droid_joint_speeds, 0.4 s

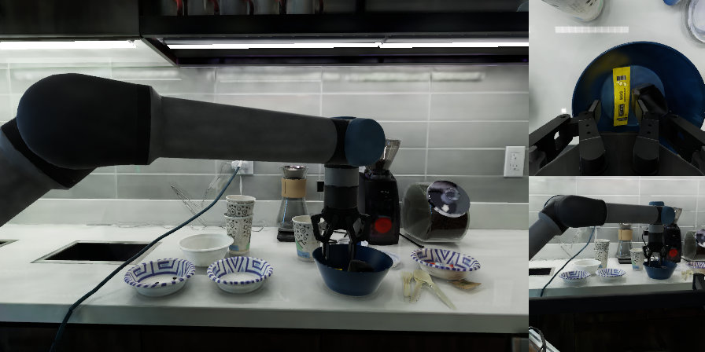R joints -185 -39 42 -93 -90 -62, 828 65 77, 0 0 -100, 84 -54 0, 45. Camera 340 -415 319, 51 85 -10, 86 -51 0

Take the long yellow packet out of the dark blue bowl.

[0.00, 0.01, 0.05, -0.06, 0.00, -0.02, 0.72]
